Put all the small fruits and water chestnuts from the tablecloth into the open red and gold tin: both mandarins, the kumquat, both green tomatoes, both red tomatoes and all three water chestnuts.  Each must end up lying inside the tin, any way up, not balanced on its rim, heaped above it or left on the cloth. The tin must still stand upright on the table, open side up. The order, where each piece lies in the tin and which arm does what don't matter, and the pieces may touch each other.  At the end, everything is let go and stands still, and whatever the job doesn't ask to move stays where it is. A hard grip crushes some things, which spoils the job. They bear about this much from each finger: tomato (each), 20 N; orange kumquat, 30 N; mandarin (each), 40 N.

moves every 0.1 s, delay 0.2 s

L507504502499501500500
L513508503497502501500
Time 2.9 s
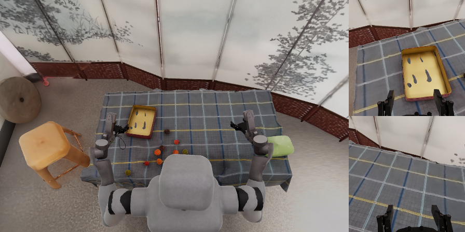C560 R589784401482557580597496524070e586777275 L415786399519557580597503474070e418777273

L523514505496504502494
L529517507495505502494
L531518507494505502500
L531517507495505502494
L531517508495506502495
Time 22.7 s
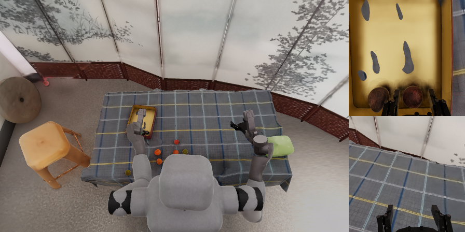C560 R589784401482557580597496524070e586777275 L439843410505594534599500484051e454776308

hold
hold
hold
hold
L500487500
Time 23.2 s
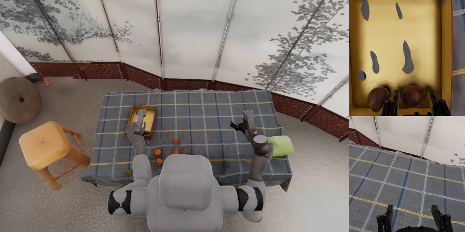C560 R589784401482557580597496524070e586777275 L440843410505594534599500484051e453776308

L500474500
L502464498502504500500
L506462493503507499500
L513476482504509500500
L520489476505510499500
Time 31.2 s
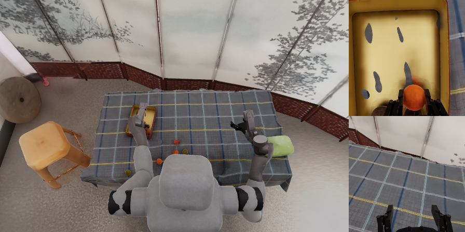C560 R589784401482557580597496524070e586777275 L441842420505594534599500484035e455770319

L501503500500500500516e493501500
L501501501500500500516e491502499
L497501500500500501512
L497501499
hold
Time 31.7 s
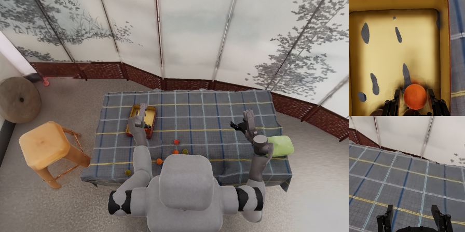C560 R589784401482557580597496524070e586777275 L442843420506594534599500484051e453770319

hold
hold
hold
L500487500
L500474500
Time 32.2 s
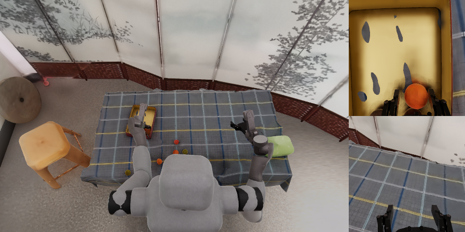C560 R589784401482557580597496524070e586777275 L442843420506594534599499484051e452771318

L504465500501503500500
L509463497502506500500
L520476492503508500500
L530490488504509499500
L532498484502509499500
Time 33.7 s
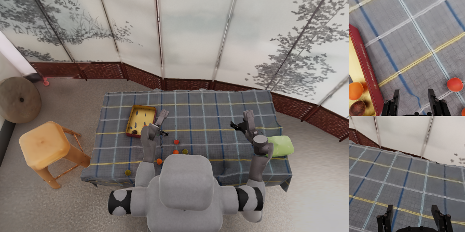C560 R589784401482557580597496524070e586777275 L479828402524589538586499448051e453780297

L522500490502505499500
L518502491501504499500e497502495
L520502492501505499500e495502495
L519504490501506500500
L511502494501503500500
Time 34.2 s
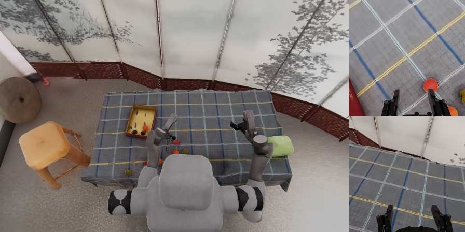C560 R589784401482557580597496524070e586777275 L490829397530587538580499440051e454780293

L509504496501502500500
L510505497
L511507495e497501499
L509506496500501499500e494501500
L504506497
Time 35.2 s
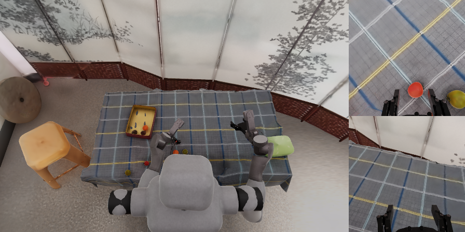C560 R589784401482557580597496524070e586777275 L497833393532587538577500436051e453781290

Le495500502
hold
hold
hold
L501508501
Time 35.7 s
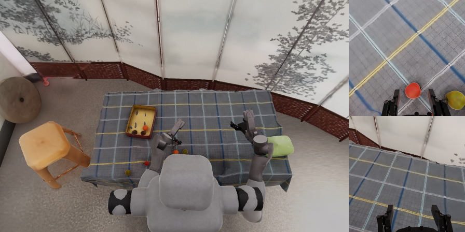C560 R589784401482557580597496524070e586777275 L498834393532587538577500436051e453781290

L501517501
L501523499
L500525498e496500500
L500519498499500499494e491501502
L497513499500500501494
L499506500500500501488
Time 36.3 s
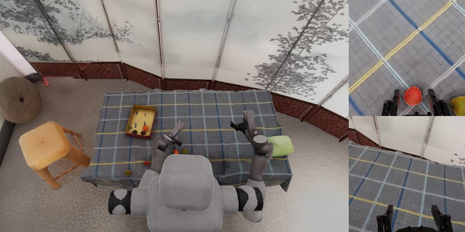C560 R589784401482557580597496524070e586777275 L498843393533587538577499436050e453781290

L501503499500500500488
L502501500500500500488e490500504
L502500500500500499488e488500505
L498501500500501501488
L498501500500500501488
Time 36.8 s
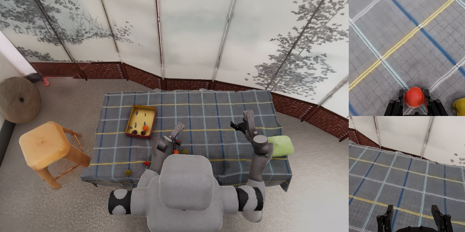C560 R589784401482557580597496524070e586777275 L499844393533586538577499436032e451781291

L500499500500500500494
L500497500500500499494
L500486499500500500494e487500505
L500475500500500500504e484499507
L493461507
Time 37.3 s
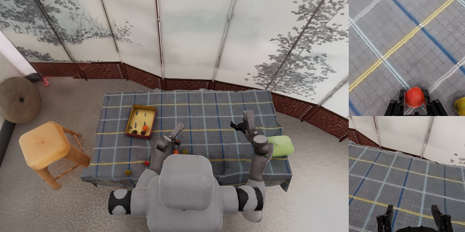C560 R589784401482557580597496524070e586777275 L498841392532587538577499436032e447781293

L487453510
L489469509
L497489505
L501501498
L501501498
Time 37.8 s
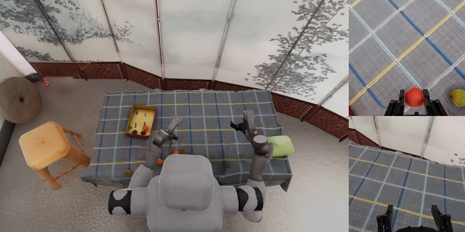C560 R589784401482557580597496524070e586777275 L495828395532586539577500436032e442780296

L501501498
L500501498
hold
hold
hold
hold
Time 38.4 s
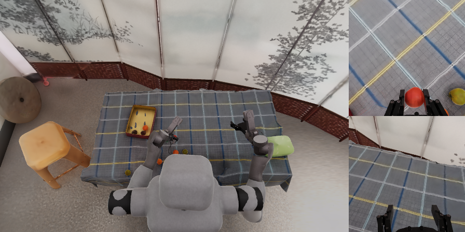C560 R589784401482557580597496524070e586777275 L495828395532587538577500436032e441780297

hold
L491498504499498500500
L482497507498496501500
L471497512498493501500
L468497513498492500500
L469498512498492500500
L468499513498492500500
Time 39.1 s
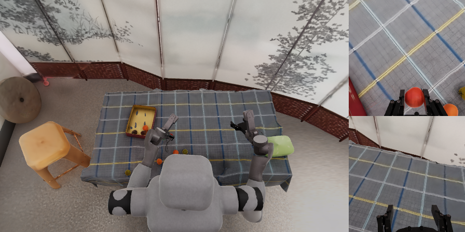C560 R589784401482557580597496524070e586777275 L483827399527588539582500443032e442780298

L468500513497492500500
L467500513497492501500
L470499513498492500500
L468500513498492500500
L468500512498492500500
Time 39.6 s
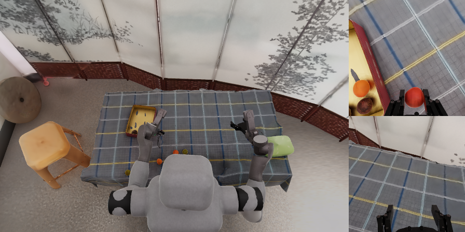C560 R589784401482557580597496524070e586777275 L466827406520590538589499454032e444779302

L468500513497492500500
L467500513497492501500
L469499513498492500500
L470500512498492500500
L467501513498492501500
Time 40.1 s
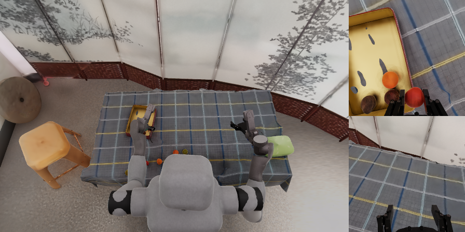C560 R589784401482557580597496524070e586777275 L450827413513592537594499467032e444776309

L468500513498492500500
L468500512497492500500
L467500512497492501500
L469505512498493501500
L469510512498494501500
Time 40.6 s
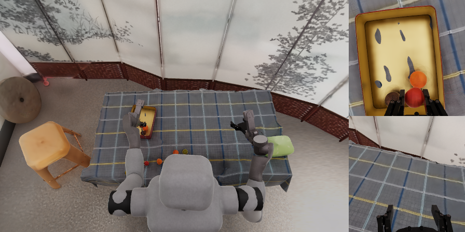C560 R589784401482557580597496524070e586777275 L434827420507594534598500480032e443772317

L479519507499497499500
L489521504
L495522500
L500512500
L502510500
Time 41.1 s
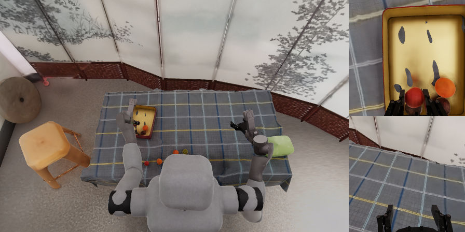C560 R589784401482557580597496524070e586777275 L425835423505594534599500484032e442769322

L502512500
L503513499
L503510499
L503508500
L503509500
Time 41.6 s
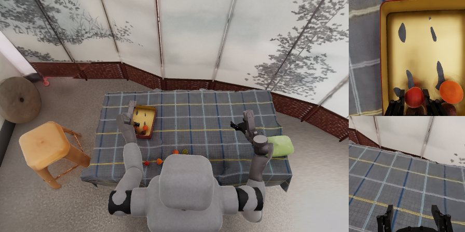C560 R589784401482557580597496524070e586777275 L425840423505594534599500484032e443768323

L503509499
L503508499
L503505500500500500516
L503503500500500500516
L504501500500500499512
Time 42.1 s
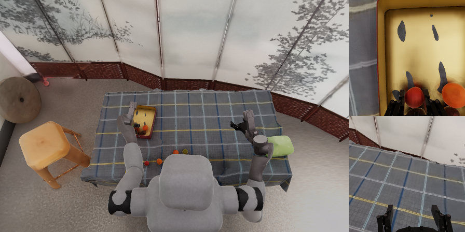C560 R589784401482557580597496524070e586777275 L424843423505594534599501485035e443768323

L503501499
L503501500
L502501500
L502501500
hold
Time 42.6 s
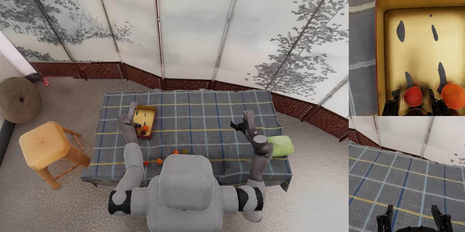C560 R589784401482557580597496524070e586777275 L425843423505594534599500485047e443768323

hold
hold
hold
L500487500
L500474500
L499465496501502501500
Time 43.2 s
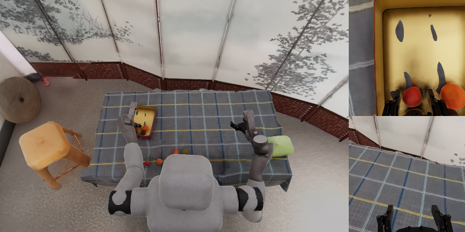C560 R589784401482557580597496524070e586777275 L426842422506594533599499485047e443769322

L500464489502504501500
L504478477503506501500
L507491468503506501500
L508499464501506501500
L509500465502506501500
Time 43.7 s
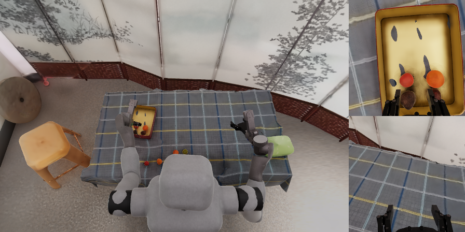C560 R589784401482557580597496524070e586777275 L429828415510593536597498478047e438774313

L509501465502506500500
L511503463502506500500
L510502464502506500500
L512502463502506500500
L511501464502506500500
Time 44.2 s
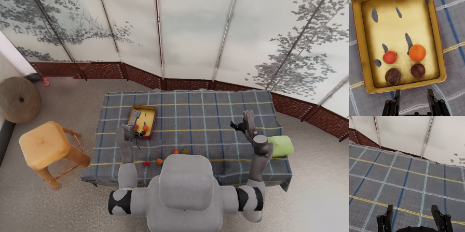C560 R589784401482557580597496524070e586777275 L435828398515591539595498468047e435780294

L511501464502506499500
L511501464502506500500
L510502464502506500500e493497460
L512502464502506499500e492495460
L510502463501506500500
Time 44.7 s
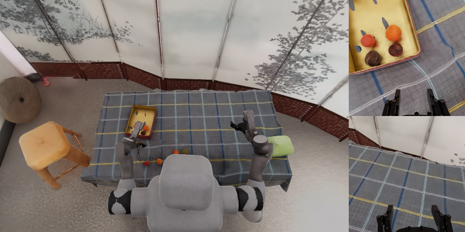C560 R589784401482557580597496524070e586777275 L441828379521589541590499457047e435781273

L511502463501506500500
L505501478501503500500
L506503480501502500500
L507502479501503500500e497492476
L508504477500504499500e495491476
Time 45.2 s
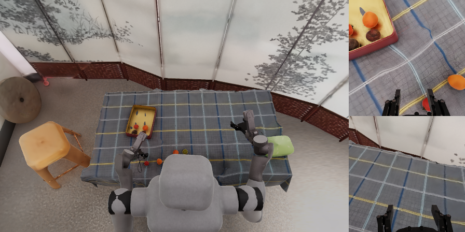C560 R589784401482557580597496524070e586777275 L444828368524587542587500450047e434778259

L503503486
L503505489
L503506491
L504507490500501500500
L503505492e497495491
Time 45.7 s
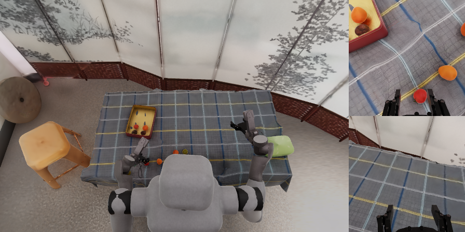C560 R589784401482557580597496524070e586777275 L447831360526587542585500447047e434776251

L502505493e496496492
L502505493
L503505493
L503505493500501499500
L503503495
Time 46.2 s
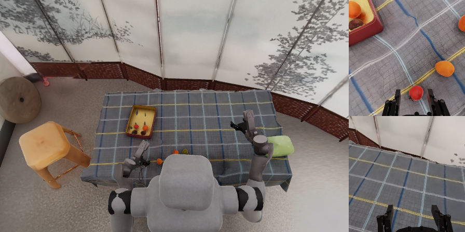C560 R589784401482557580597496524070e586777275 L448833357527587542584500446047e434774248

L500502497
hold
hold
L499509499
L499517498
L499524498
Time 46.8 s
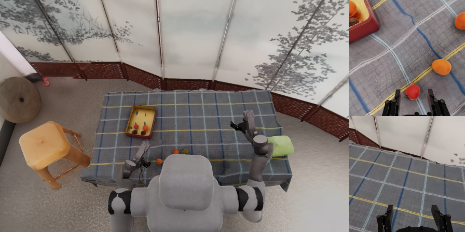C560 R589784401482557580597496524070e586777275 L448834356527586542584500446047e435774247

L500526498
L500519499500500500494e493500501
L500511500500500500494e489499501
L500506499499501501488
L501503499499501500488
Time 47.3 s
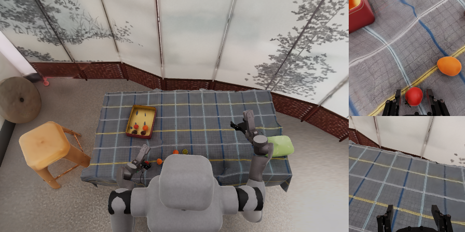C560 R589784401482557580597496524070e586777275 L448844356527586542584500446041e435774247

L500500500500501500488
L500500500500500500488
L500501500500500500488
L500501500500500500488e492498500
L500499500500500500494e491498499
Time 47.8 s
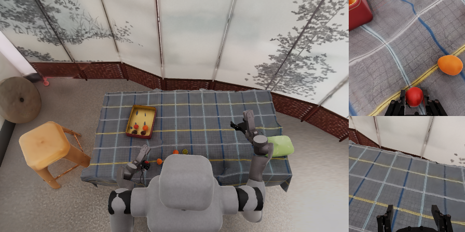C560 R589784401482557580597496524070e586777275 L448845356527587542584499446029e434774247

L500497499500501501494
L500486499500500500494
L500475500500500500504
L498462509
L496454517
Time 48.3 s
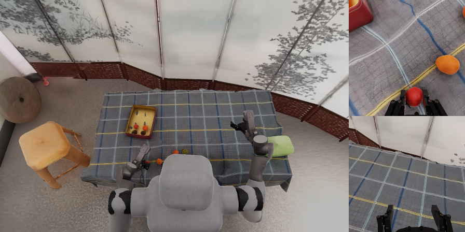C560 R589784401482557580597496524070e586777275 L448838355528587541584499446029e430773248

L497468516
L499488509
hold
hold
hold
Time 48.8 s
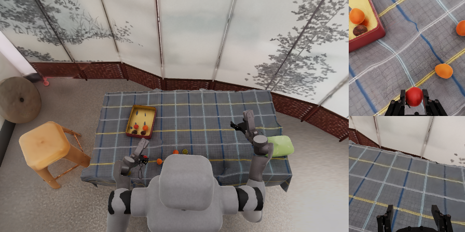C560 R589784401482557580597496524070e586777275 L447829360527587541584499446029e426775254

L497499509499498500500
L494497519499497500500
L492495530499496501500
L490496535498495501500
L491495537499495501500e503511540
L490497537499494501500e506509539
L493498537498494500500
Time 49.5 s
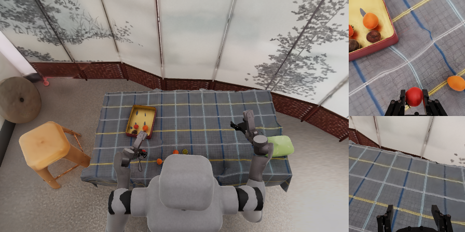C560 R589784401482557580597496524070e586777275 L443827373522589540588500453029e425778266

L491498537498494501500
L491498537499495501500
L491499537499495500500
L491499536498494500500
L492498536498494500500
